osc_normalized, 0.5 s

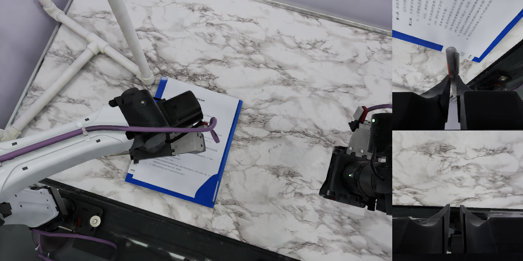R 227 -272 161, 16 2 -99, 5 -100 -1, 18. L 198 146 100, -3 6 -100, -90 -43 0, 10. Camera 129 -11 748, 23 7 -97, 29 -96 0

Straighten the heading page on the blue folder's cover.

[0.000, -0.011, 0.003, -0.008, -0.001, 0.009, 0.60, 0.124, -0.277, -0.111, 0.019, 0.004, -0.195, 1.00]
